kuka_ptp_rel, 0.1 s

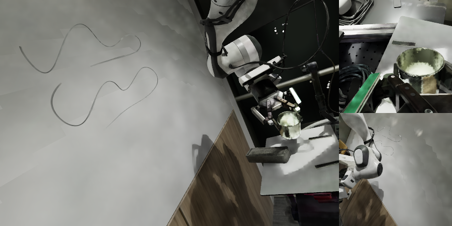R joints -120 -47 97 -142 59 80 3, 300 2 148, -33 67 -67, 93 35 -10, 61. Camera 239 607 434, 58 -79 -18, -77 -47 -44

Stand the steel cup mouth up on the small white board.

PTP_REL {A1 -4.13, A2 -0.24, A3 3.66, A4 1.50, A5 -0.39, A6 -2.35, A7 -1.17}
GRIP(20.3)
